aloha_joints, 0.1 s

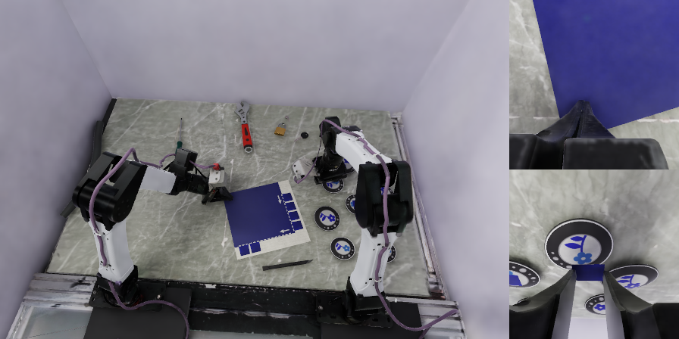R joints 9 117 86 -55 0 -99, 404 -274 51, 7 1 -100, 95 32 7, 28. L joints -18 114 50 9 60 50, 319 61 20, 2 -92 -40, -100 -2 -1, 0. Camera -133 -42 920, 53 3 -85, 6 -100 1
[-0.309, 1.983, 0.869, 0.166, 1.044, 0.876, 0.00, 0.161, 2.035, 1.495, -0.962, 0.002, -1.729, 0.32]

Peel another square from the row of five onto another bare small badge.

[-0.301, 2.008, 0.863, 0.111, 0.988, 0.886, 0.00, 0.162, 2.034, 1.489, -0.965, 0.012, -1.731, 0.00]
